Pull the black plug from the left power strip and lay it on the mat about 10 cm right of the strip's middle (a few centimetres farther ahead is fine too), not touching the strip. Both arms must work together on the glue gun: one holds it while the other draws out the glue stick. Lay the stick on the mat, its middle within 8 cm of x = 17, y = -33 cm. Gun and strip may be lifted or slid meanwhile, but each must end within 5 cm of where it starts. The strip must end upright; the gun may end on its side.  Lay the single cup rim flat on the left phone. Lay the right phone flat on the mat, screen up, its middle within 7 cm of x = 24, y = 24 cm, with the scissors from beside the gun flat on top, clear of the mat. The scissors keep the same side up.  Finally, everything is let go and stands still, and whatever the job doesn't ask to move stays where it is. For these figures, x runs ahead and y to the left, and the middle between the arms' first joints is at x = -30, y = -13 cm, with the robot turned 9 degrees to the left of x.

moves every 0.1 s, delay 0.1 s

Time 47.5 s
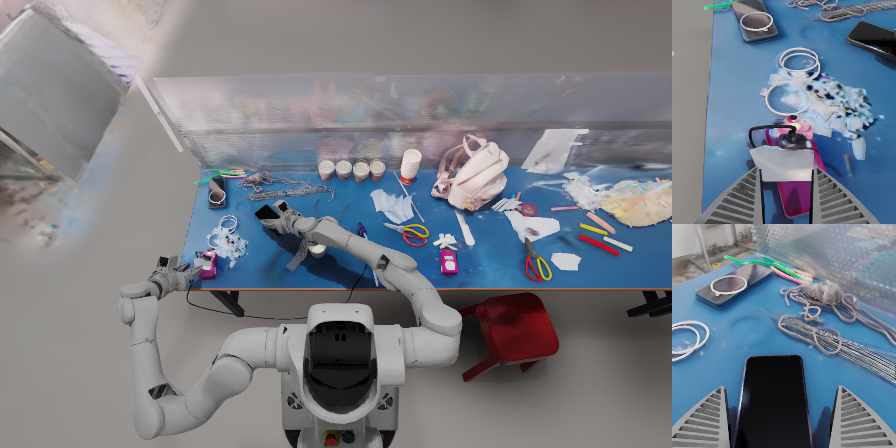C562 R430816431446562557573502568091e542756333 L362809369511579560598500482042e384735242

R551478487495508505500
R546483488496506504500e532518481
R538487488497504503500e525515482
R534491487497504503500
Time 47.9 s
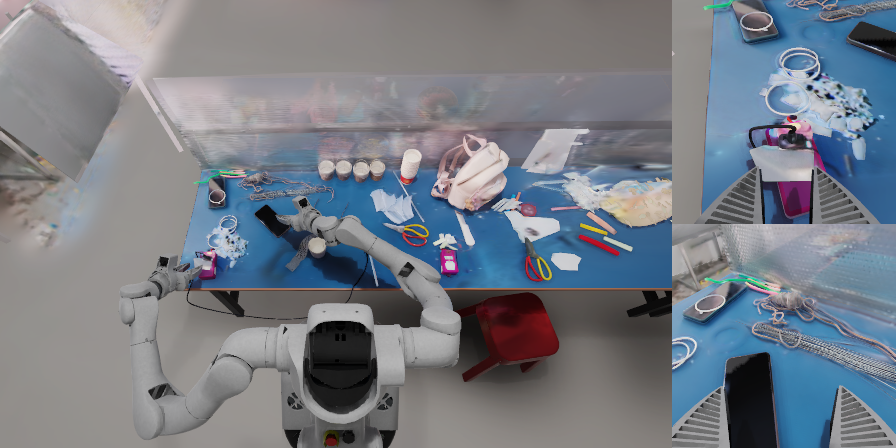C562 R450805428447561559579510560091e558762328 L362809369511579560598500482042e384735242

R521495491497503502500
R523496493498502502500
R529491493498501503500
R536490493499502503500
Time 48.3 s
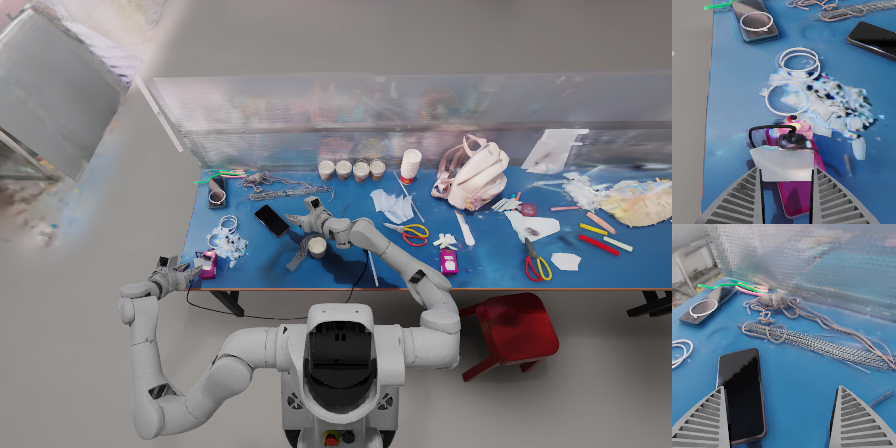C562 R458801426447560560581515557091e565764324 L362809369511579560598500482042e384735242

R537494492
R537496492499499502500
R537496494500499502500
R538498495501498502500e531499482
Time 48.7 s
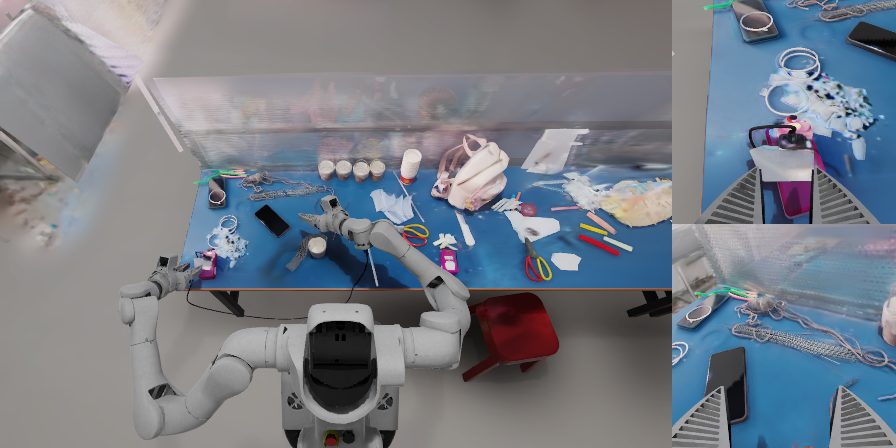C562 R474797424445558561581518556091e578764319 L362809369511579560598500482042e384735242

R538499495501497502500e531497481
R540503495501497501500
R526504497
R526503500502498500500
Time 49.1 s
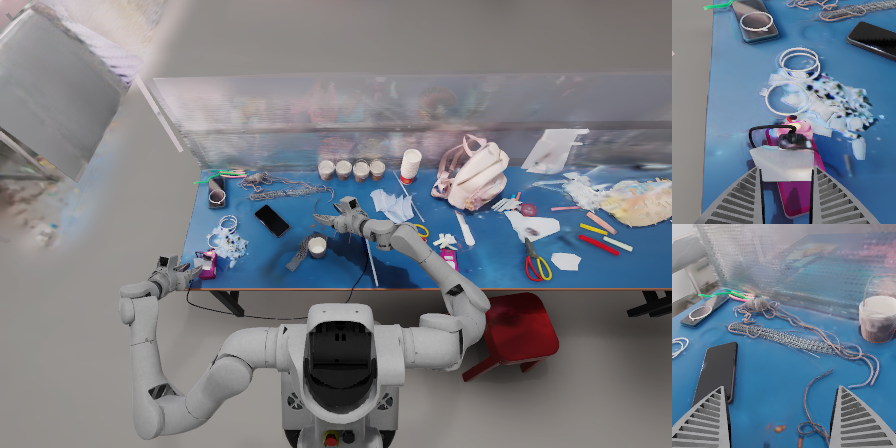C562 R486796422441555559578519560091e589763313 L362809369511579560598500482042e384735242

R531500499503496501500
R541502501503496500500
R528503500
R529503501502498500500
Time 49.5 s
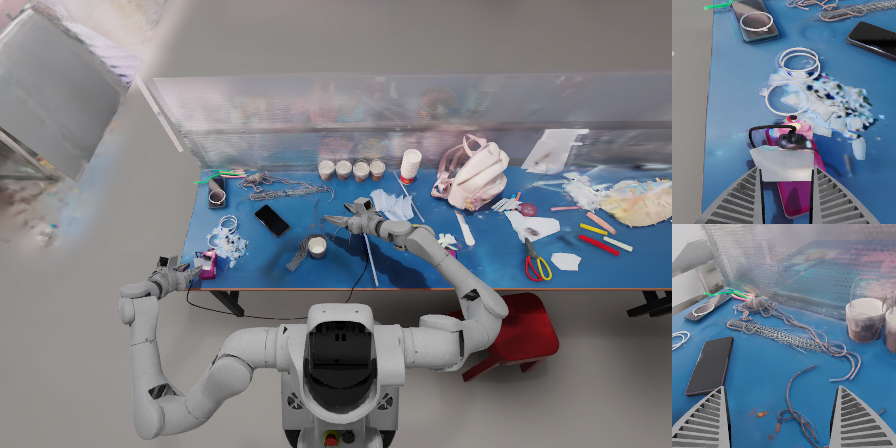C562 R497796422437552558574518565091e600758308 L362809369511579560598500482042e384735242

R533502500503496501500
R542504502504496501500
R529504501502498500500
R529504501502498500500
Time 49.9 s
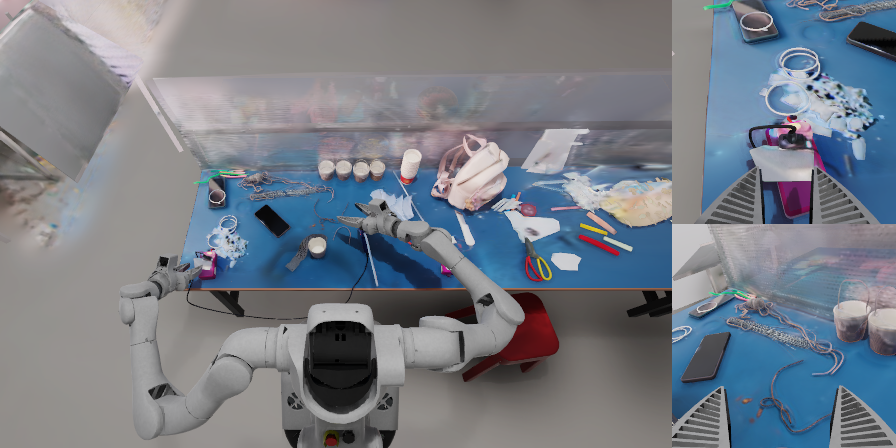C562 R508796422433549556570516569091e607753302 L362809369511579560598500482042e384735242

R533501500503496501500e511492488
R542503502503496500500e511492487
R527506499501497500500
R527504500502497501500
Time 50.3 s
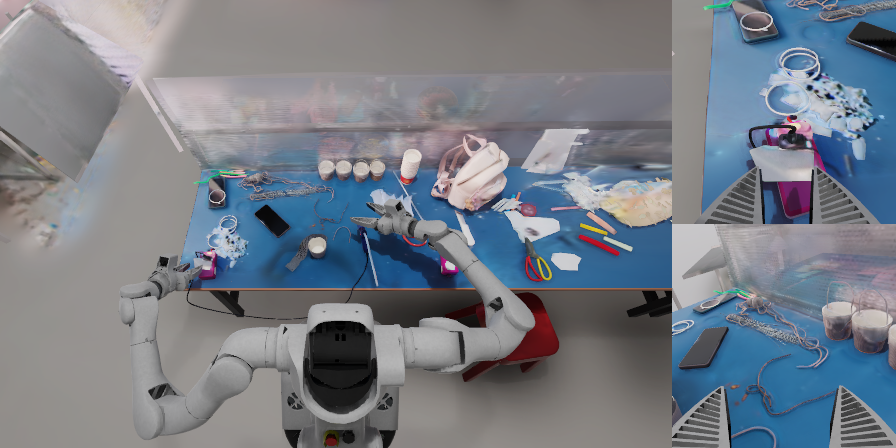C562 R520797421430547554566514574091e612750298 L362809369511579560598500482042e384735242

R532501501503496501500
R541503502504496500500
R528501502502498500500
R528501502502498501500
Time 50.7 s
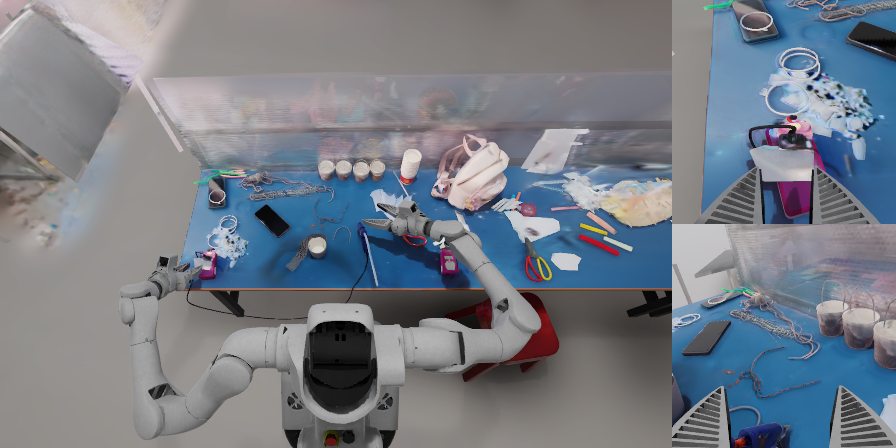C562 R532798421426544551561512578091e614748296 L362809369511579560598500482042e384735242

R532500501503496501500
R540501503504496501500
R527499503503497501500
R526499503503497501500
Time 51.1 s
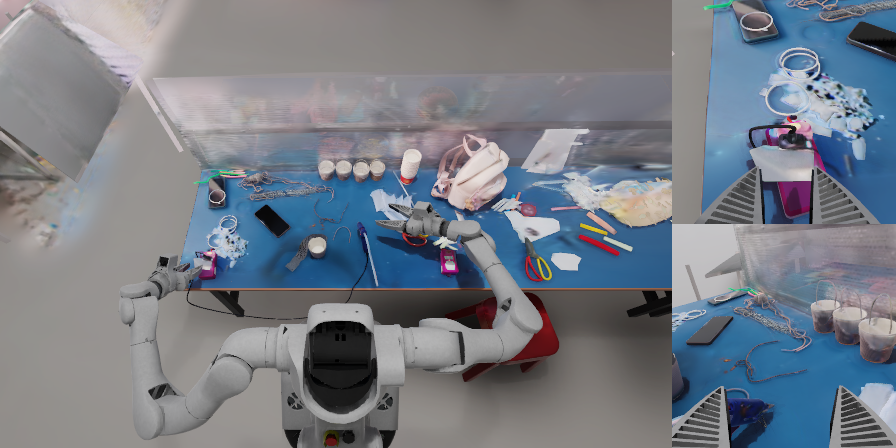C562 R545799421422541548556510582091e614747297 L362809369511579560598500482042e384735242

R531499502503496501500
R538500504504496501500
R524498504503498501500e491507510
R523500502502499499500
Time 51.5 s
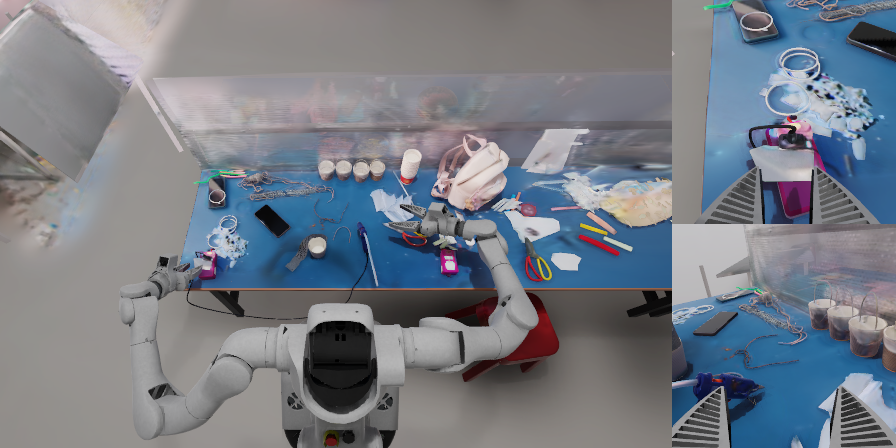C562 R556800420419539545551508585091e612749300 L362809369511579560598500482042e384735242

R528506495502498498500
R529507496502498498500
R525510492500500496500
R524514487499502493500
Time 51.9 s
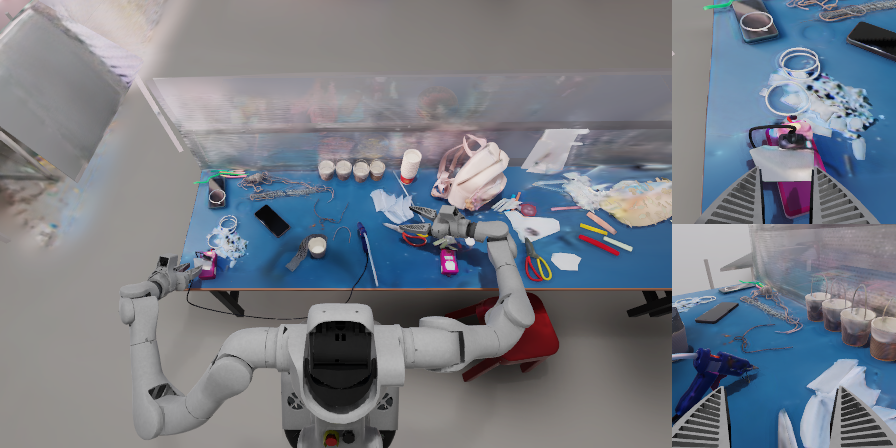C562 R567803418420541544550505587091e612749300 L362809369511579560598500482042e384735242

R519514486498501493500
R514518482497502492500
R512521480496505490500
R510523475494505491500
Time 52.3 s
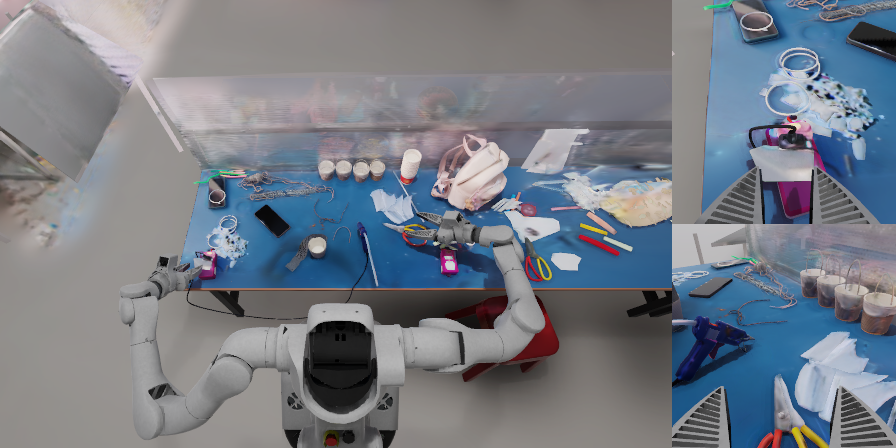C562 R573808413426550545553501585091e616745295 L362809369511579560598500482042e384735242

R505516481495502495500
R504512486497502496500
R505510490498503495500
R504512487497503495500
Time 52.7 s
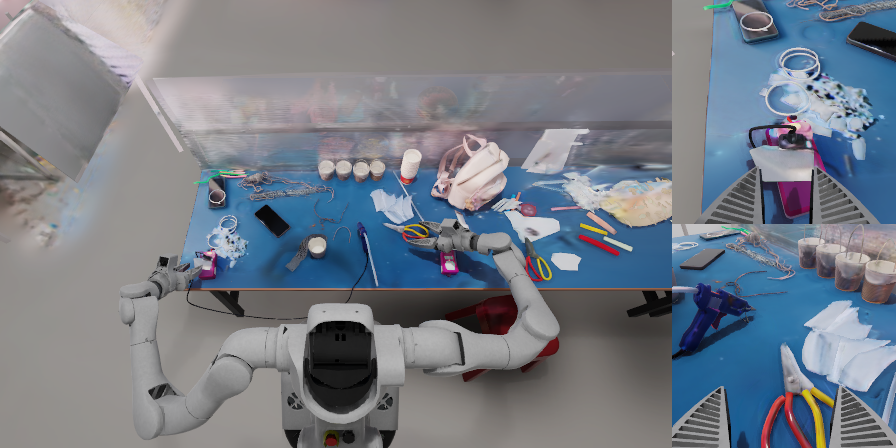C562 R575815406433559546557500582091e621739287 L362809369511579560598500482042e384735242

R503509489497503496500e501500488
R503507491497502497500e498506489
R500517485496501498500
R500512489497501498500
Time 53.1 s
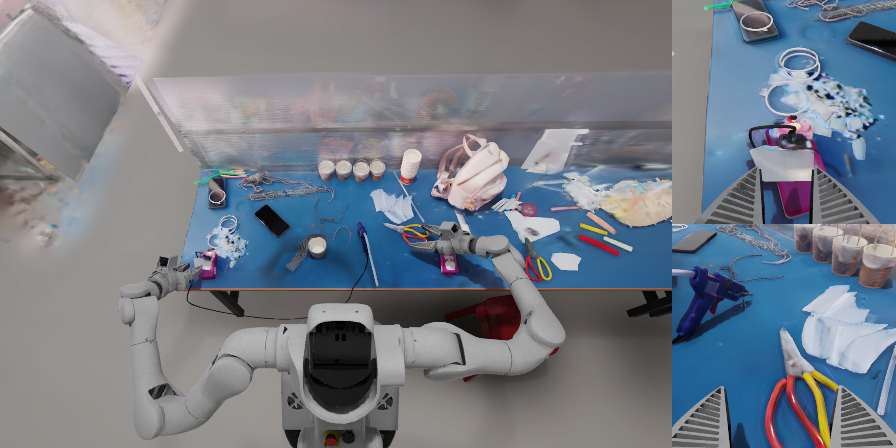C562 R577818402437563546559500581091e622737283 L362809369511579560598500482042e384735242

R501505495
R502504495499502498500e496508492
R501503496e495511492
R498510490497501500500
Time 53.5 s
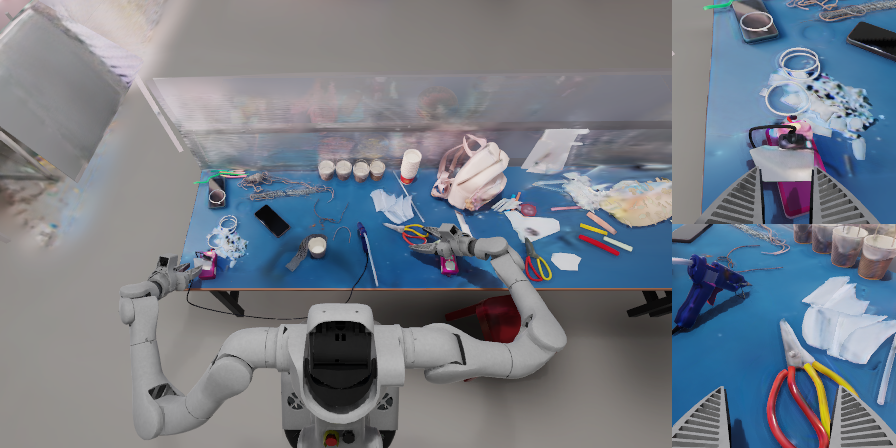C562 R578819402440565547560498580091e622738281 L362809369511579560598500482042e384735242

R499506494
Re498504499
Re498504499
hold
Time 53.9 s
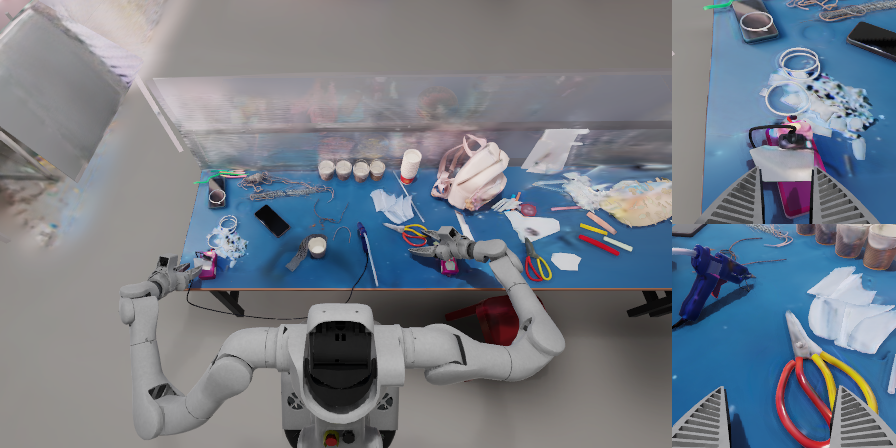C562 R577820400441566546560499580091e621739280 L362809369511579560598500482042e384735242

hold
hold
hold
hold
hold
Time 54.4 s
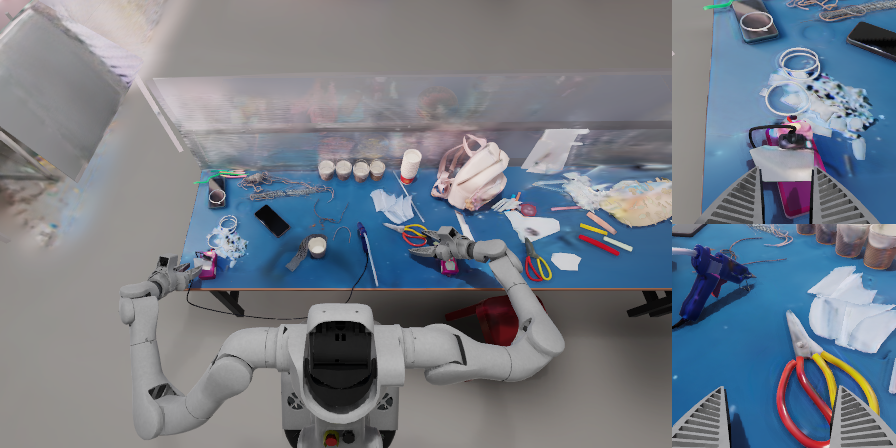C562 R577821400440566546560499580091e621740280 L362809369511579560598500482042e384735242

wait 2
R499502501500500500460
R497504502500500500460
R497505503500500499460
R498504504500500499476e492514501
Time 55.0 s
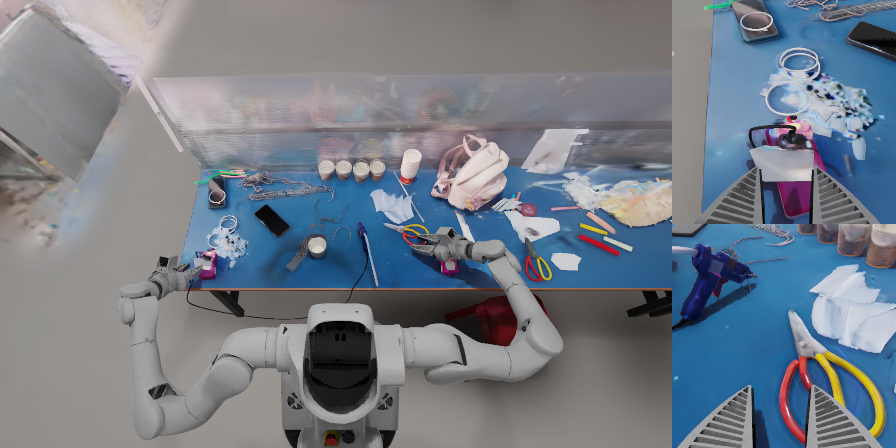C562 R576822400440566545560500580042e620741280 L362809369511579560598500482042e384735242

R497504504500500500485e491516501
R495503504
R497504504
R498505503
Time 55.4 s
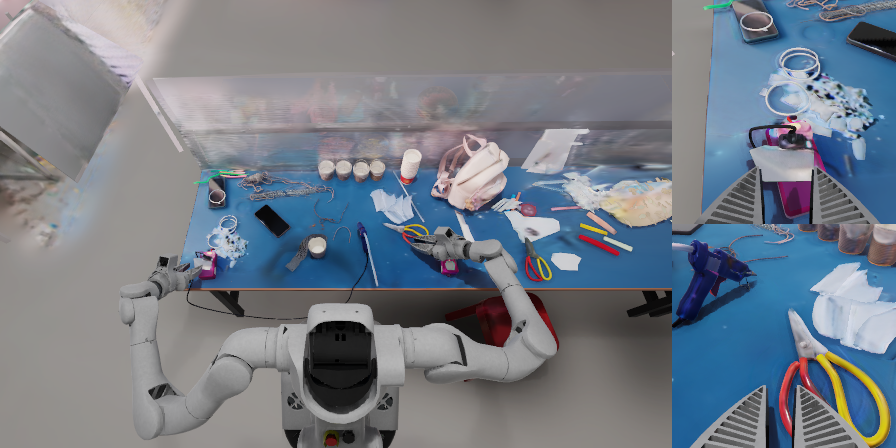C562 R575823401440566545560500580022e618745281 L362809369511579560598500482042e384735242

R498505503
R498505504
R499505504
R499504504
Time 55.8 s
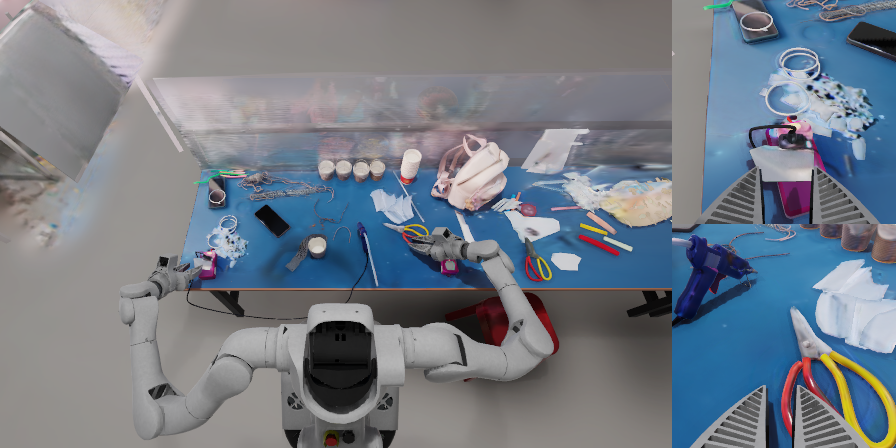C562 R573826402440566545560500580022e616747282 L362809369511579560598500482042e384735242

R499505504e494508502
R498505504e494508502
R498503504
R500502503
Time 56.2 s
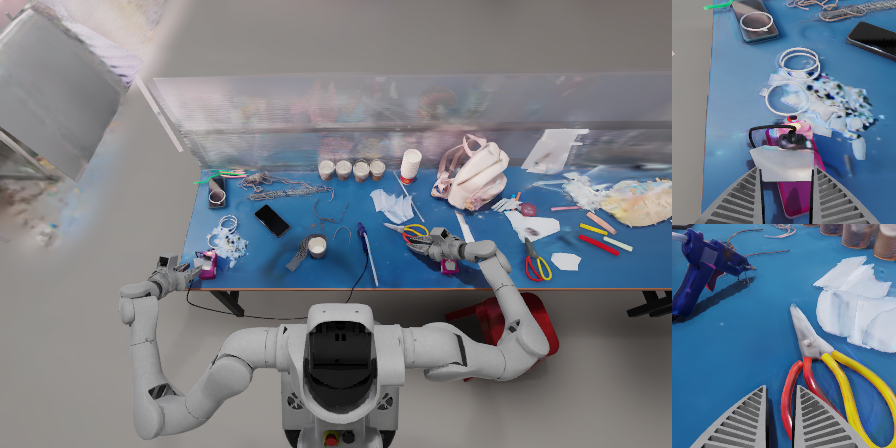C562 R572827403440566545560500580022e615749282 L362809369511579560598500482042e384735242

R501503501
R501503501
R501503501
R501502502
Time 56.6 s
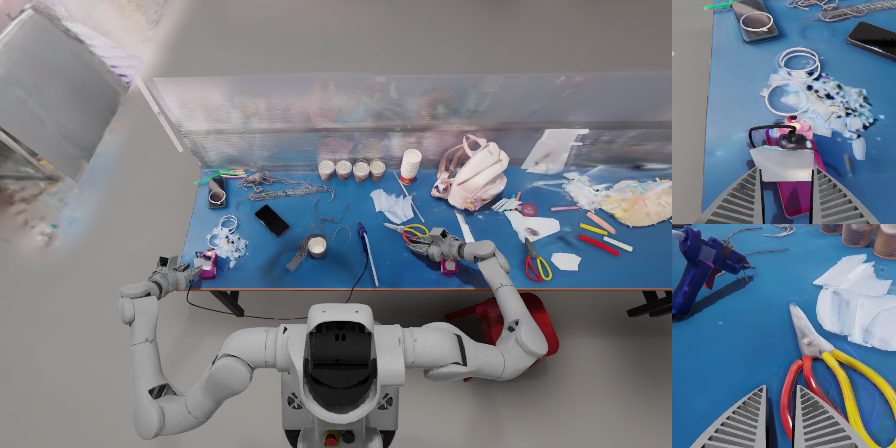C562 R572828402440566545561500580022e614750282 L362809369511579560598500482042e384735242

R501501502
R500501501
R500502501
R500500500
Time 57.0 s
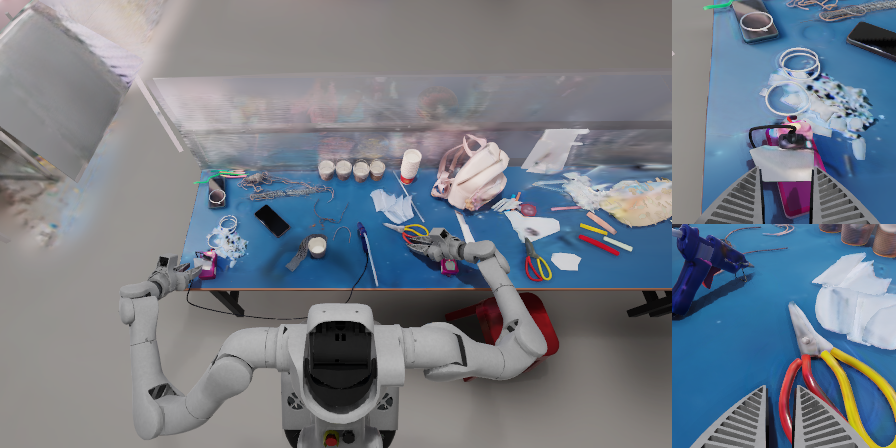C562 R572829403440566545561500580022e614750283 L362809369511579560598500482042e384735242

hold
hold
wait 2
R500500500500500500478
R500500500500500500478
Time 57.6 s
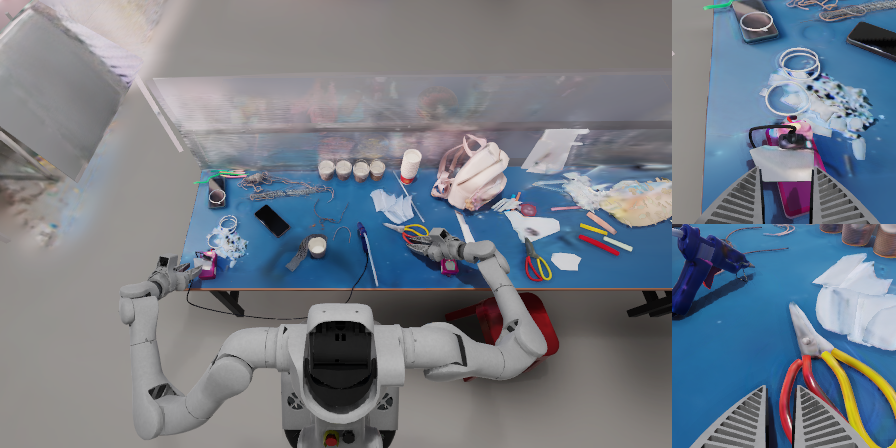C562 R572829403440566545560500580009e614750283 L362809369511579560598500482042e384735242

R500500500500500500492
R500500500500500500492
R500500500500500500493
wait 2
R499496496
R498491491
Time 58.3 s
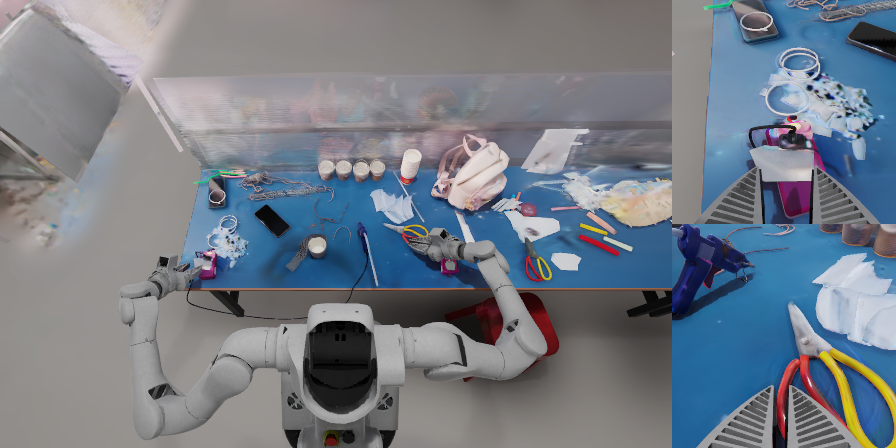C562 R572828402441567545560499580009e615749282 L362809369511579560598500482042e384735242

R498481492
R499476493
R498470494498506500493
R496468492497511499493
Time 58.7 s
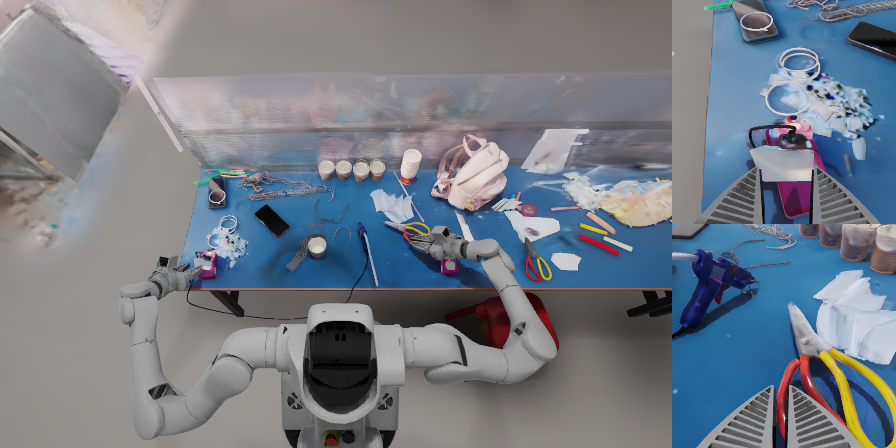C562 R573816403443566549564498577009e618745277 L362809369511579560598500482042e384735242

R491474482495514498493e501495472
R489477478494516498493e495506473
R481479481494515499493
R475480486495512499493
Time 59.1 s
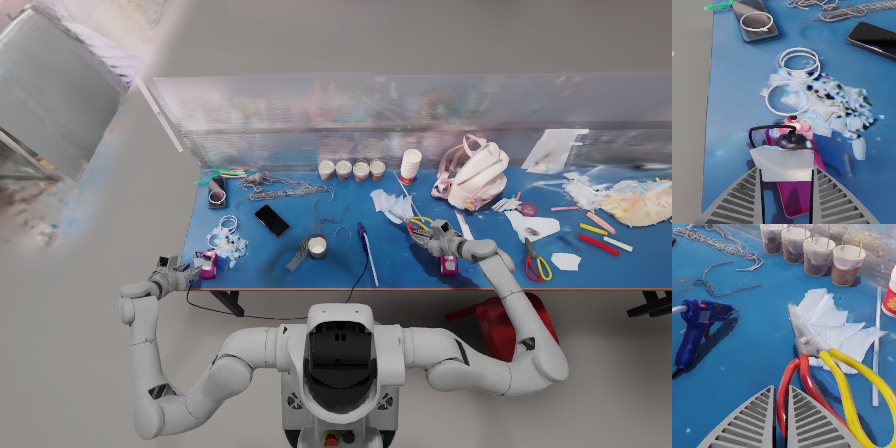C562 R571804400455569556577499564009e619742271 L362809369511579560598500482042e384735242

R469483495498507499493
R465485504
R468488506500500500493
R469488509
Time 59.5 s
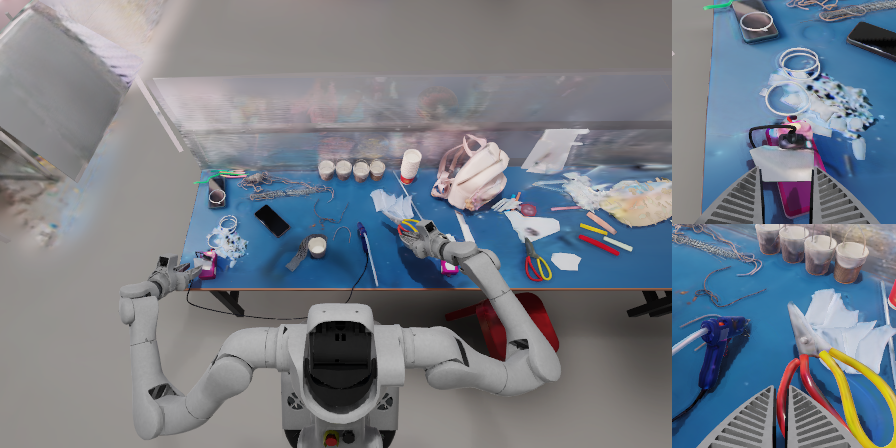C562 R559800397461572557583500556009e617747275 L362809369511579560598500482042e384735242

R466490510501499500493
R463490511501498500493e498501531
R477489510e503493521
R479488512502498500493
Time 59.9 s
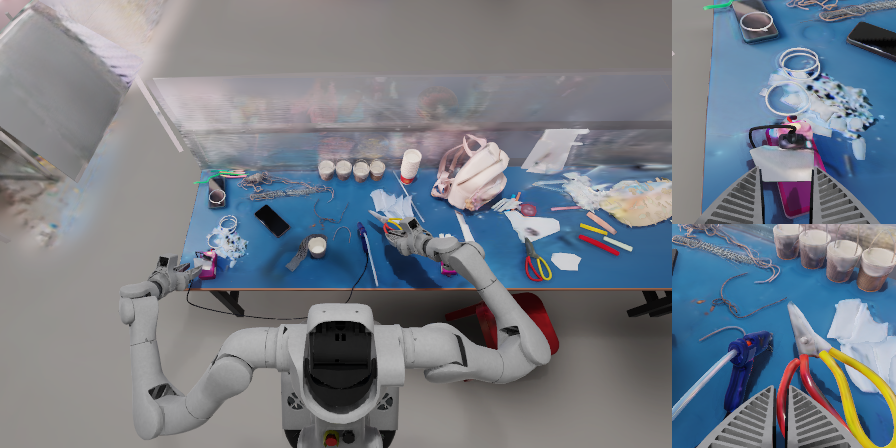C562 R545799399461573556582500558009e614750286 L362809369511579560598500482042e384735242

R469492510
R463490511501498500493
R475488510e499496523
R475488510502498500493e500493523
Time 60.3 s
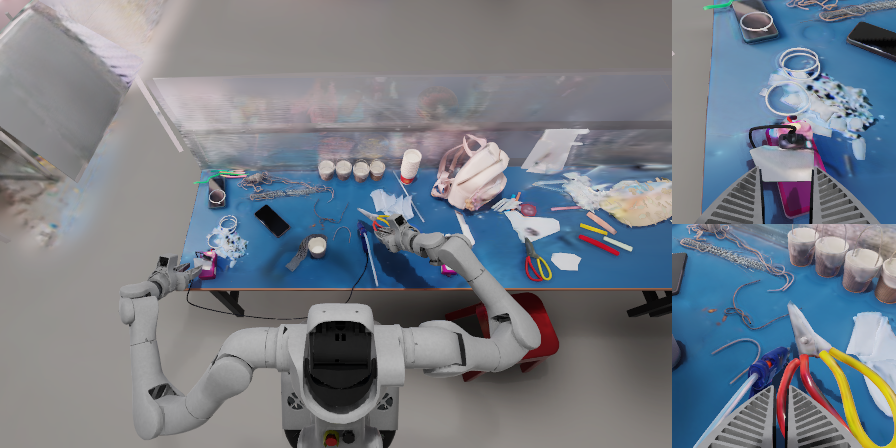C562 R535799401460574554580500559009e612751294 L362809369511579560598500482042e384735242

R472490512502498500493
R463488513
R475490509
R473491507500498501493e493496525
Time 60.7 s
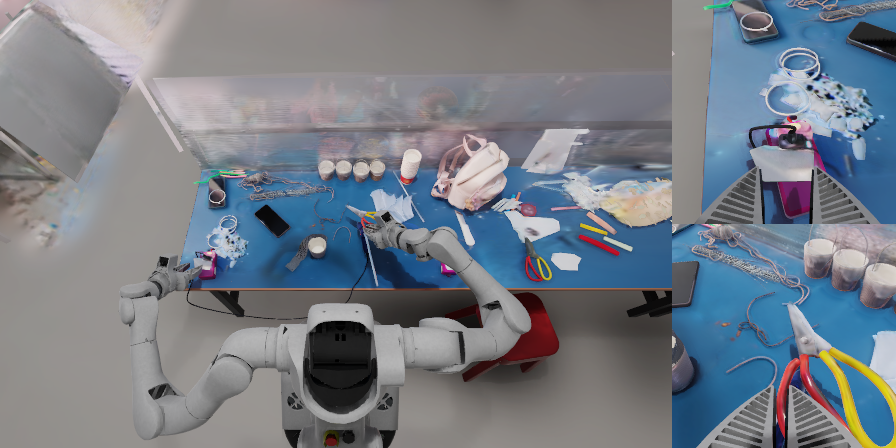C562 R524797404459573555579499561009e608752303 L362809369511579560598500482042e384735242

R468495507e491494530
R466487515502498500493
R476486513
R473491507
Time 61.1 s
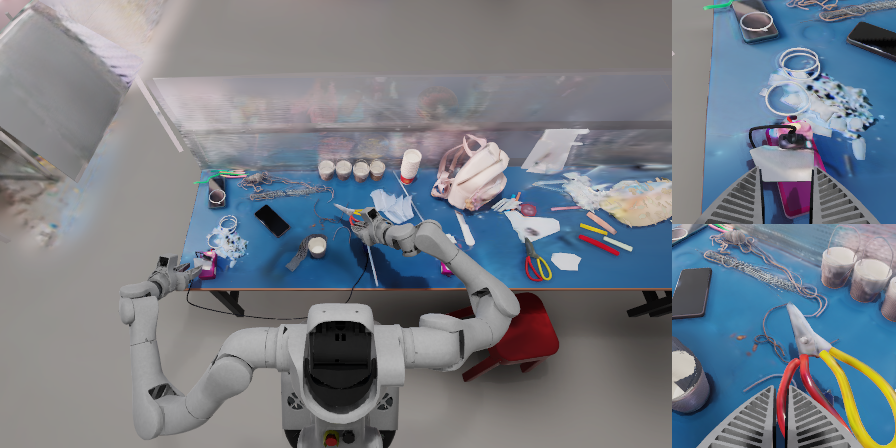C562 R513796406458573553578499563009e603753312 L362809369511579560598500482042e384735242

R467496506499498500493e484496526
R460494507499497500493e482493531
R477487514
R474489511
